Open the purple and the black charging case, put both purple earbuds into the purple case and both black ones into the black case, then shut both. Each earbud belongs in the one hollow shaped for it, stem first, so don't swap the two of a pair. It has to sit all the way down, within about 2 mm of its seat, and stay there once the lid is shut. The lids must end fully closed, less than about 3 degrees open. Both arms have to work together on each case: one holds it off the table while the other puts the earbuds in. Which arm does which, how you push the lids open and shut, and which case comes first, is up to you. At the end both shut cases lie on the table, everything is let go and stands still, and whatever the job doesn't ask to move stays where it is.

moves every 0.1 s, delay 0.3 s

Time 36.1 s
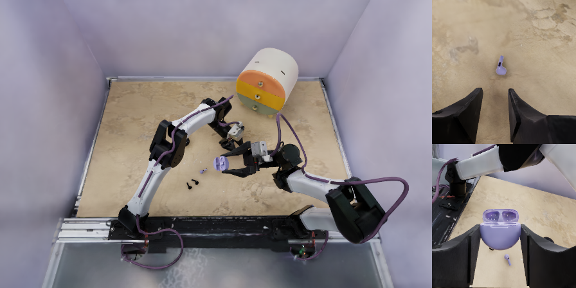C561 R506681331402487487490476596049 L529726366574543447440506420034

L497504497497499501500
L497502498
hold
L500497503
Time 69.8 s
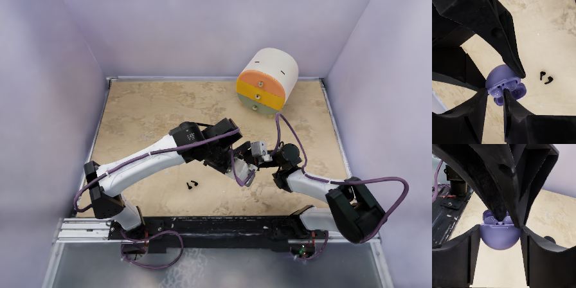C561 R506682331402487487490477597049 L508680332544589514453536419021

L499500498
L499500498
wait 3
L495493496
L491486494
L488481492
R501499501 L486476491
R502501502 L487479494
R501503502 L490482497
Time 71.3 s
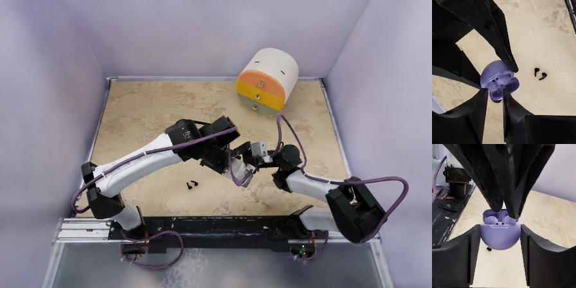C561 R505680330402486486491474596049 L505677330543590510451532419020

R500503499 L496487501503500498500
R500503499 L497492501
L497496501
L499500502
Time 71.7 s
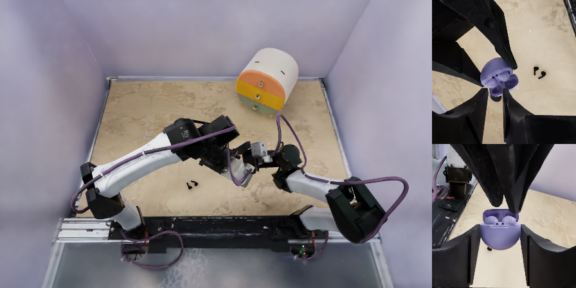C561 R505681330402486487490475596049 L505675330543589511452533419020

L500502502
L501502502
L501502501
L501502501
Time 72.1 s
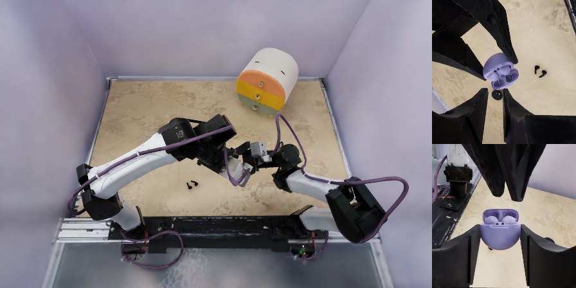C561 R505681330402487487490476597049 L504673329545589512452535419020

L501502501
L501502501
L501502501
L501502501
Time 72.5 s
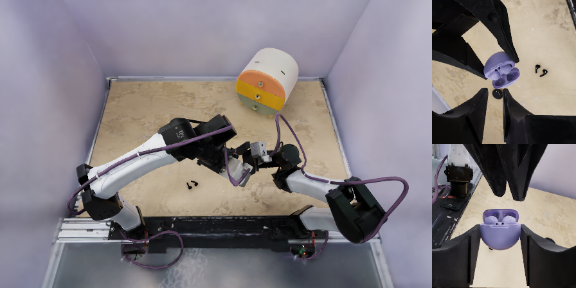C561 R505681330402487486490476597049 L504673330544589512452535419020

L501502501
L501502501
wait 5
R501507501498501499490 L498504504500495499510
R501514501496503498490 L495507507500491498510
R502534501491507493490 L489515515499479494516
R503555501486512487490 L483517520500469489509
R505580501481516479490 L476518529501456483514
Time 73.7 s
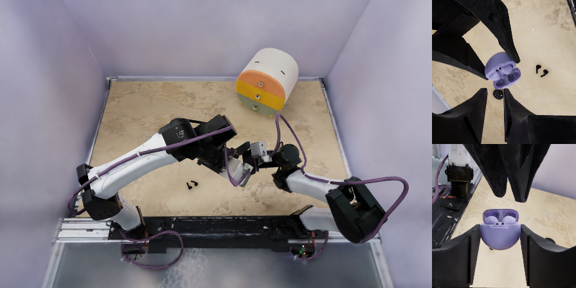C561 R505681330402487486490476596049 L504674330544589513452535419025

R505594502480518473490 L475517536503448479509
R506599502483516469490 L477519540503443476514
R507602502485515467490 L478522543504441475509
R509594501489511471490 L479523545504439475514
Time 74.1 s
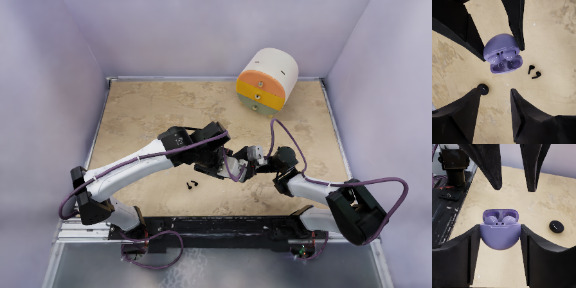C561 R506695330400498497497488599049 L496685335542587525481535408045

R510583498492508477490 L478522545505439474509
R509560497495505481490 L477521546506438474514
R505539496498503483490 L475522546506438474509
R502521497500501485490 L474522547507438474507
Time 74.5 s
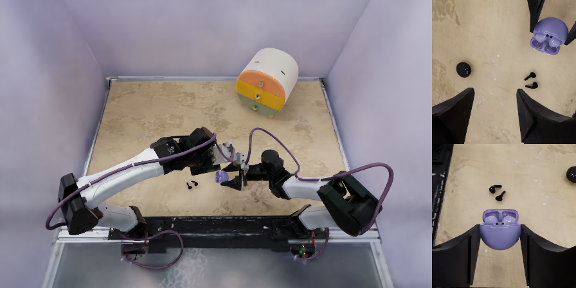C561 R506717332403522506506498600049 L488696343537582544529535411058

R500515498500500485490 L473524547507438474500
R501510500500500485490 L472531547506438476500
R503510499499500484490 L470536546505438477500
R505511497498500482490 L471535544505442479500
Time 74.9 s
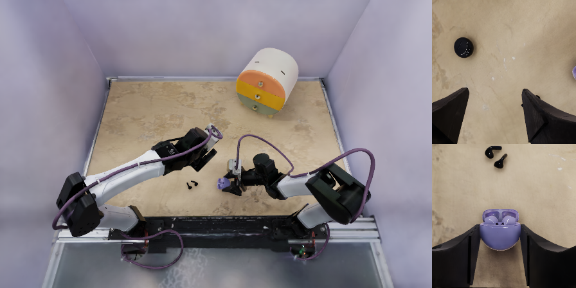C561 R507729331408539508509501600049 L480706354520575563577528443070

R506511496498501481490 L471533542506446480500
R507511495497500480490 L476527537506458484500
R508512494497500479490 L481522534507468488500
R509515495497501480490 L488514528507480492500
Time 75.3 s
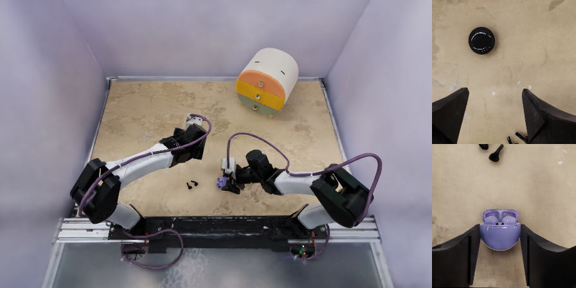C561 R506731332415552508509499600049 L470720367493574567599511498070

R511519493497501481490 L493508525507487495500
R511519493497501486490 L496501518506492497500
R511518493497500489490 L496498513505494499500
R510517493497500492490 L496496509504495500500
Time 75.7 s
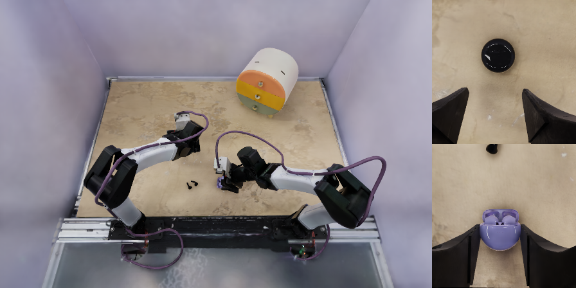C561 R506731333423563508509498600049 L466728373484574566598503520070

R508515493497500493490 L495496508503495500500
R506512493497499495490 L495496507503495500500
R504509494498499497490 L495496507503495500500
R502507495498499498490 L495496507503496501500
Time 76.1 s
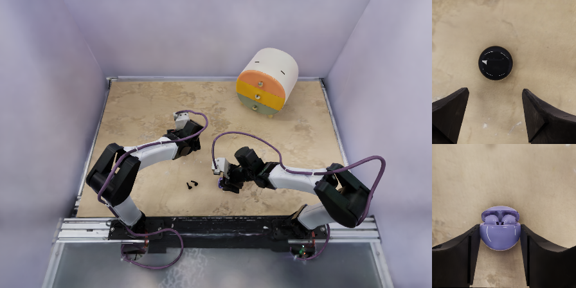C561 R508732332428568509510498599049 L467728375484573567597501522070

R501504496 L497496506503497500500
R501503497 L499496505
R501502498 L500497503
R500501499 L501498501
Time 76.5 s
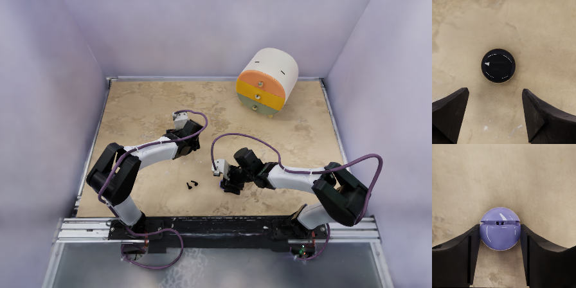C561 R509735331430571507510499600049 L465728376482572567597501526070

hold
hold
hold
L500504504499500500500
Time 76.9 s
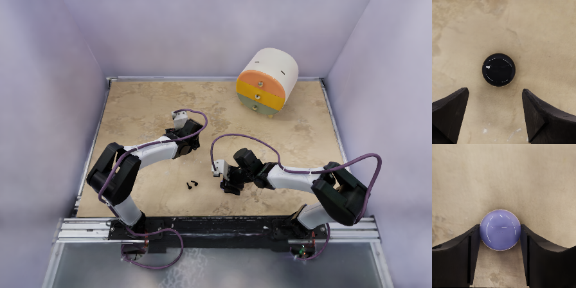C561 R509735331430571507509500600049 L465728377481571568596500527070

L499508509499499500500
L498512513499498500500
L498516515499498500500
L498515513
L500513512
L500510511
L501508510
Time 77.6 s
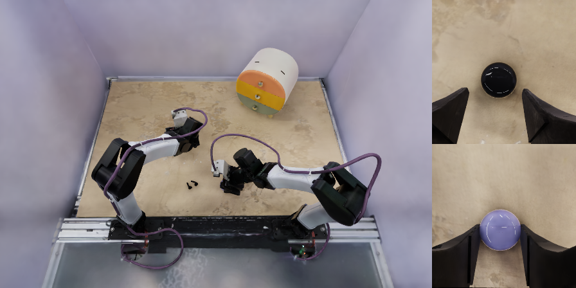C561 R509735331430571507509500600049 L464732382478571567595501530070

L502505507
L503503503
L504502500
L504503499
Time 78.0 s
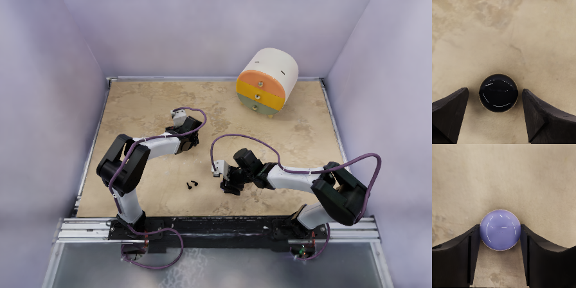C561 R509735331430571507509500600049 L463734385477570567595500532070

L504503499
L504503499499503500495
L504503498498502500495
L503503498
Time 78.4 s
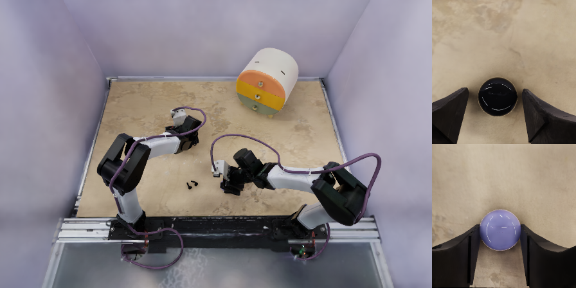C561 R509735331430571507509500600049 L463734385477570568595500532070

L502503498
L501502498
L500501498
L500501498
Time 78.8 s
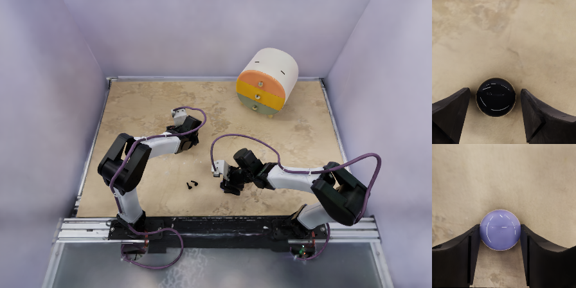C561 R509735331430571507509500600049 L464735385479571568595500531066

hold
hold
hold
hold
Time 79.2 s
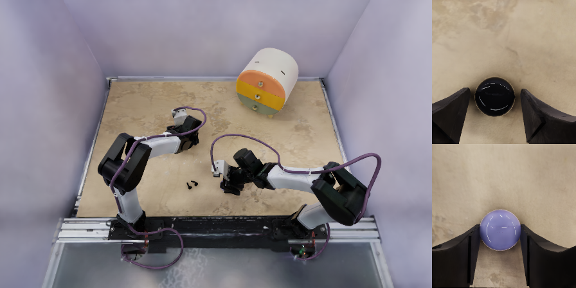C561 R509735331430571507509500600049 L464735385479571567595500530066

L499500500500500500460
L499500500501500500460
L500500500501500500460
L500500500501500500460
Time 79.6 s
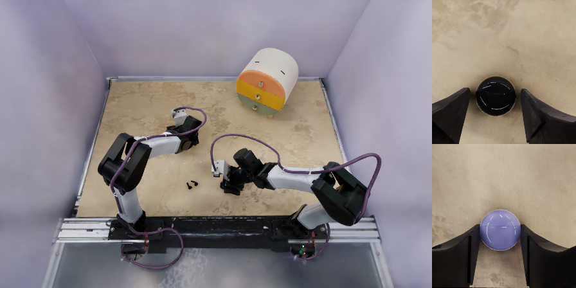C561 R509735331430571507509500600049 L464735385479571567595500530060

L500500500501500500460
L499500500501500500460
hold
hold
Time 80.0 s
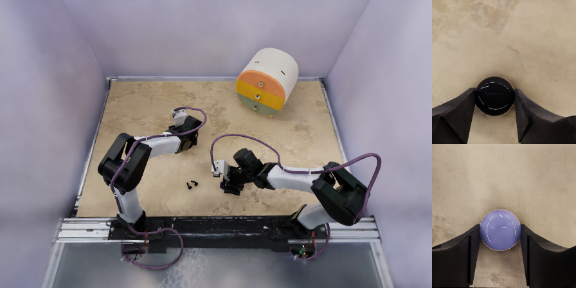C561 R509735331430571507509500600049 L464735385479571567595500530049

hold
hold
L498500499
hold
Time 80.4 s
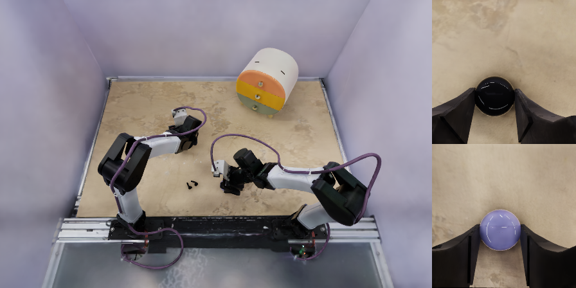C561 R509735331430571507509500600049 L464735385479571567595500530049

hold
R501500500500500500523 L502493497500502500490
R500500500500500500523 L505486496501504499490
R500500500500500500522 L516473490505515496490
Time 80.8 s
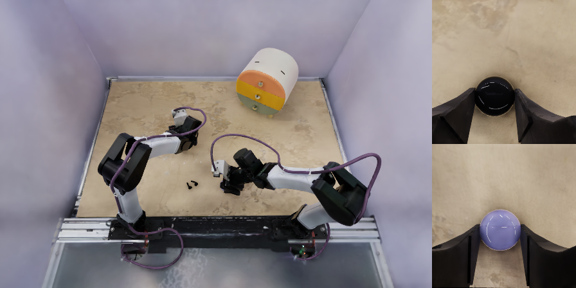C561 R509735331430571507509500600049 L464735385479571568595500530049

L527459485509526492490
R503494501 L543448481515539487490
R506488501 L557441483520548482490
R510478501 L564445483522554480490
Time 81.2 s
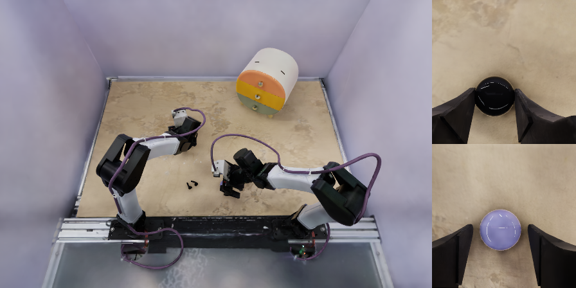C561 R509735331430571507509500600071 L464733382484571569597500522049

R513468500 L566449481523557480490
R512455503501501501484 L569451479523559480490
R510447505502502500484 L569449477525559479490
R512433509503505499468 L568446475526560477490
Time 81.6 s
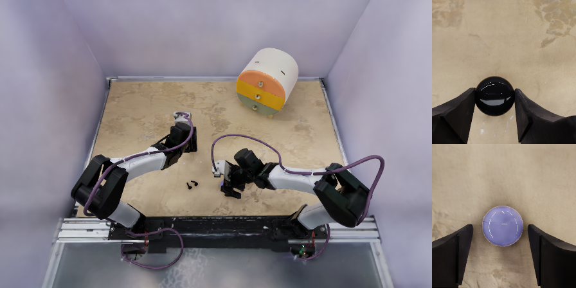C561 R511733330431572507510501599071 L476721375526559577597485479049

R519424512503509498479 L565444472526560476490
R528418516504514496465 L564446468527562477490
R534418518504518494479 L563451464526562478490
R537424518503520493469 L562452461526563478490
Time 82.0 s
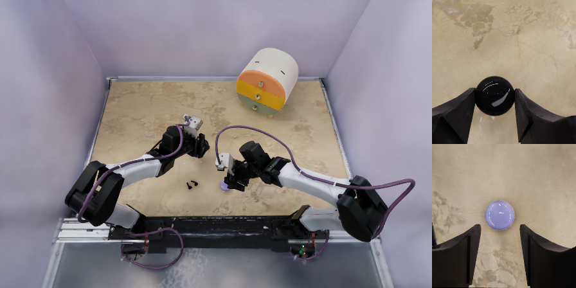C561 R512715332429569511513497599037 L492712369571538560569477432049

R539430518502521492483 L560446460527563476490
R537445519501521491490 L555445459528562476490
R533455520501520492500 L550451456527560477490
R524480516500516492500 L539460457523552481490
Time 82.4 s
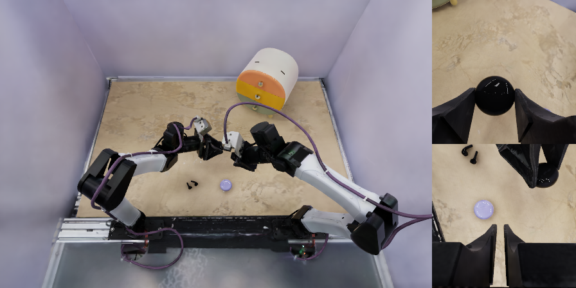C561 R517692339431568525526491596005 L507706362595518525528480406049

R517499513498512493500 L528469461519544485490
R512506507498508495500 L514478469513532491490
R510502505500506497500 L507483478509523494490
R509499504500504498500 L502488484505515497490
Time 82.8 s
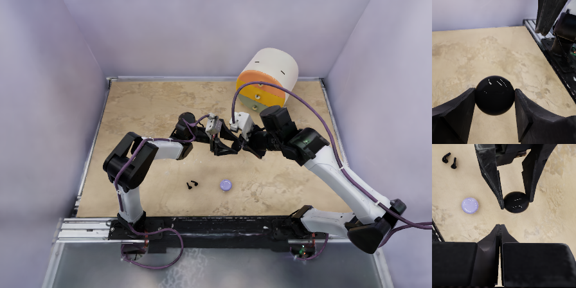C561 R523678345438569538540487591000 L523695355597497478478501403049

R508499504501504498500 L501493489503510499490
R508499503500503498500 L501496492501506501490
R507499503500503498500 L502497494500505501490
R507498502500503498500 L503498496499504502490
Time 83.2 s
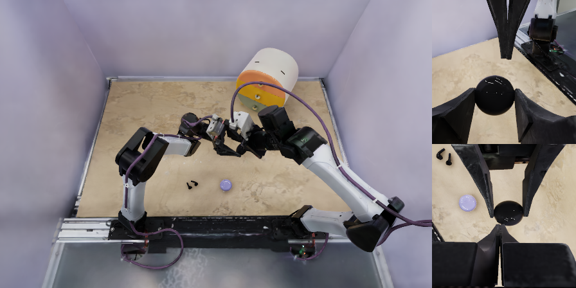C561 R524679346441571539543487589000 L525691350590493457458514410049

R505498501 L503497496499504502490
R502497501 L503499497499503502490
R500496501 L502500498
R499495501
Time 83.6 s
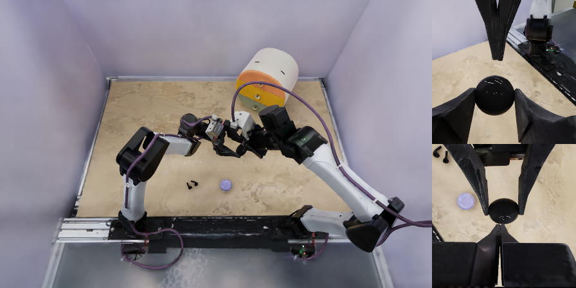C561 R525680346443572539545487589000 L525690349589493455456515411049

R498495501
R498496501
R499498500
hold
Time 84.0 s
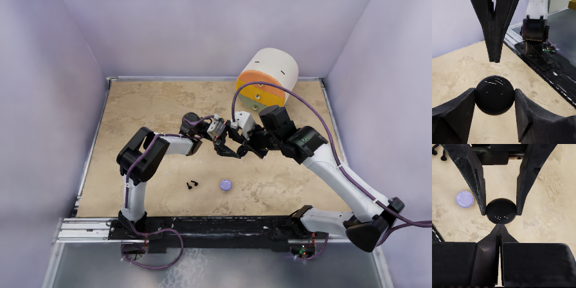C561 R526680346444573540545487588000 L526690348588494453454512412049

hold
L500498501
L500498501
L500498501
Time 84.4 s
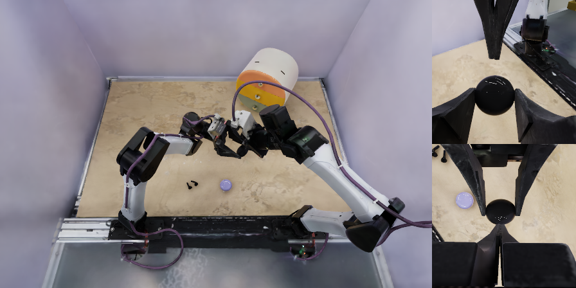C561 R526679346443572540545486588000 L526691348588494453454511412049

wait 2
R495504502
R491508504500499501500
R487514507
R485519509
R486523508
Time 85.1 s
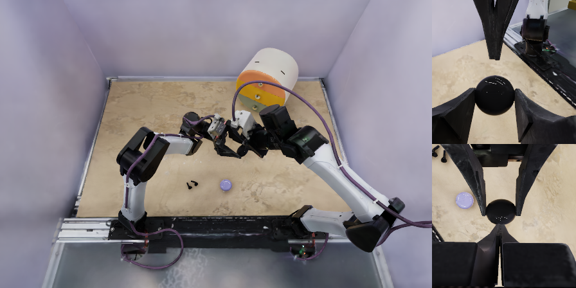C561 R525679347443572540545487588000 L526690348588494453454512412049

R489524506
R495520504
R499516503
R502515501
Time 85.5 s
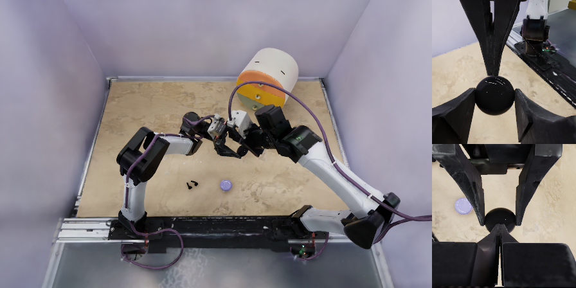C561 R523682349443572540545487588000 L526690348588494453454512412049

R505514499
R507513497
R511512494
R515512492
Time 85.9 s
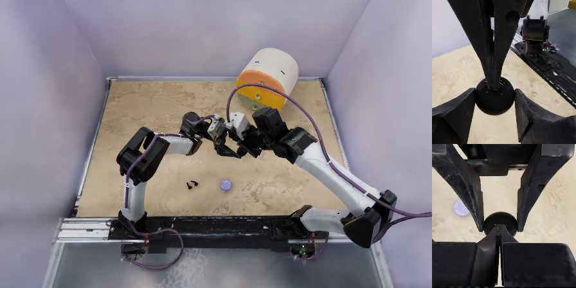C561 R522686350443571540545487588000 L526690348588494453454512412049

R516513491
R517513490498500497500
R517514489497499496500
R517512488497499496500
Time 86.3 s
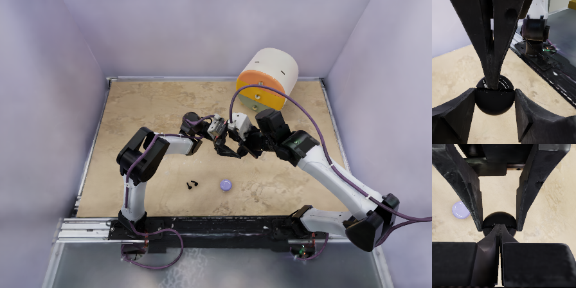C561 R523685349441569542546486588000 L526690348588494453454512412049

R517510487497498496500
R516504485497498497500
R515499484498497497500
R511496474497498500514
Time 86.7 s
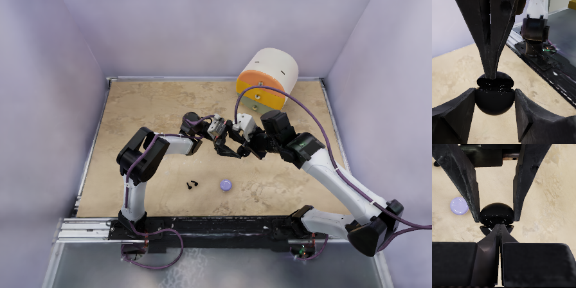C561 R526685348442569543548486587000 L526690348588494453454512412049

R506492464496499504508
R488504453497501511514 L499497509500499500490
R472520445496503516505 L498495517500497500490
R456544452496503517514 L498491532500496500490
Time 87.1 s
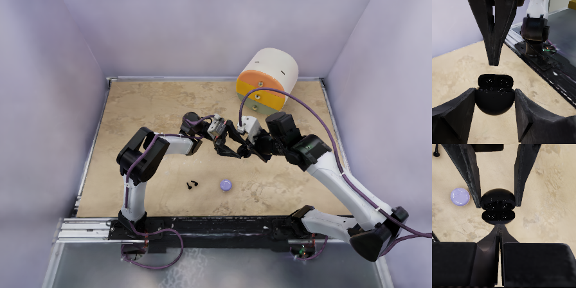C561 R530684345443570543548486586005 L526690348588494453454512412049

R447552470498505518509 L497492542498495501490
R440552495502506520515 L497497541496495502490
R436548507506505522510 L497508532493497505490
R433543517508502522509 L498516516491499506490
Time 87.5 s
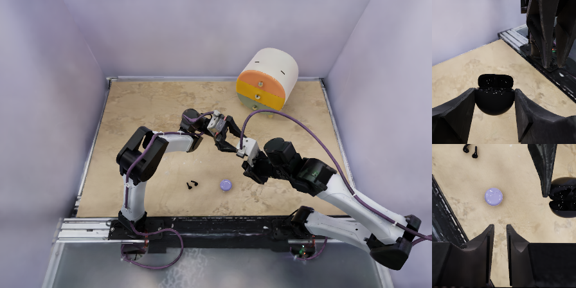C561 R523691326433565537545495589019 L527685353589493455456519412049

R430537520510498523500 L500517507491500506490
R433528523511496523500 L499518503492501505490
R438521524512495523500 L499518503493501505490
R448509520511495521500 L499517503494501504490
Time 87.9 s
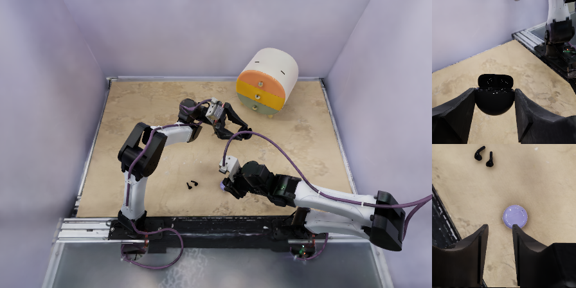C561 R505716325428559537545500589032 L526681362591493459461520410049

R456501517510495518500 L499516503494501504490
R468494511509495515500 L499515503495500504490
R474491507507495512500 L498510502497500502490
R481487505506496509500 L498503500
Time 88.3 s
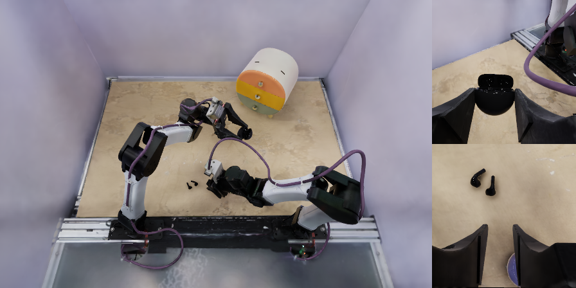C561 R492728330423551538544501590032 L526682362591493459460517410049

R485485503505496507500
R489486502505497506500
R492489501504497504500
R494492500504497503500
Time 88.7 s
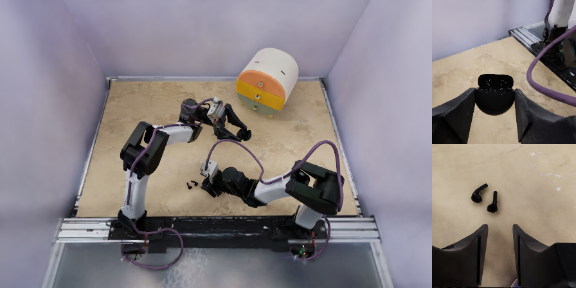C561 R487730332419544538543501590032 L526685363591494459460513409049

R495493500503497503500
R495494500503497503500 L500502499
R496496500502498502500 L500502499
R498499499 L500502499
